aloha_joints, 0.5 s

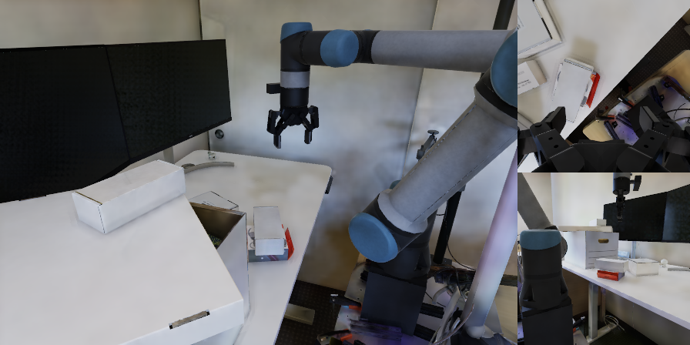R joints -203 -117 117 -89 -90 18, 324 7 303, -2 1 -100, -66 -75 1, 85. Camera 47 796 588, 40 -82 -41, -90 -44 0
[-3.548, -2.036, 2.039, -1.549, -1.571, 0.315, 1.00]

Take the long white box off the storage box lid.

[-3.430, -2.006, 1.938, -1.479, -1.568, 0.433, 1.00]
